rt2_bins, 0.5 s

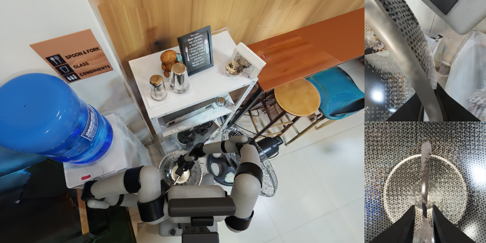R 177 41 -548, -45 26 -86, 52 85 -1, 20. L 94 155 -544, 35 -20 -91, -53 76 -38, 11. Camera 36 56 680, 36 -2 -93, -3 -100 1

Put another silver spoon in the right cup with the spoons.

0 127 130 123 129 127 128 194 128 128 128 128 128 128 255
